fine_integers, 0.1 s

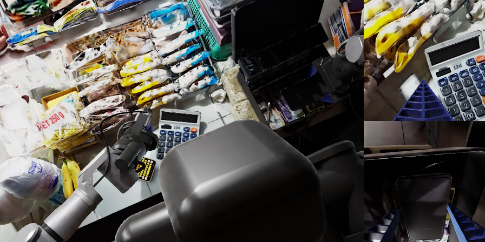R 214 -511 124, 0 7 -100, -100 -1 0, 82. L 327 46 68, 42 -48 -77, -75 -67 1, 0. Camera 110 23 1158, 17 -7 -98, -40 -92 0
21435,-51067,12387,-21932,21789,697,8195,32666,4606,6768,24772,-11052,8962,0

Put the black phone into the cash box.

21437,-51089,12559,-21932,21786,693,9682,32673,4615,6768,24773,-11059,8971,0
